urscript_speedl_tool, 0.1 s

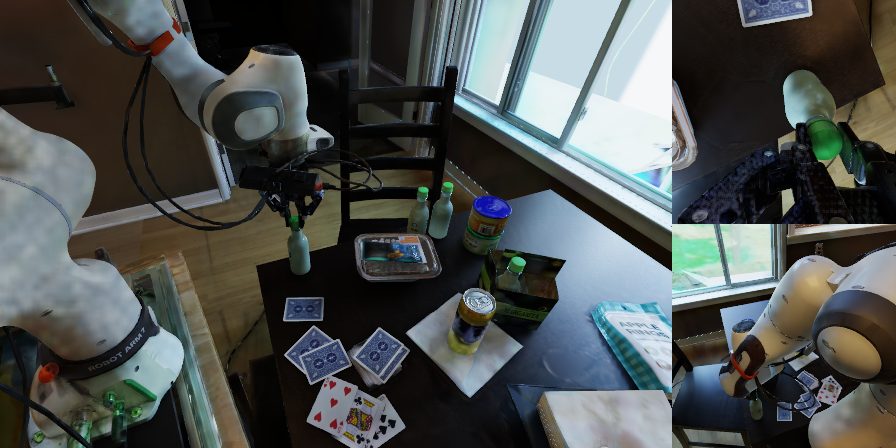R -107 467 552, -3 100 1, -99 -3 17, 25. Camera 629, -2 65 76, 100 3 0

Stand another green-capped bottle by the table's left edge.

speedl(in_tool([0.000, 0.005, 0.002, -0.01, 0.02, 0.00]), a=5)
rq_move(254)
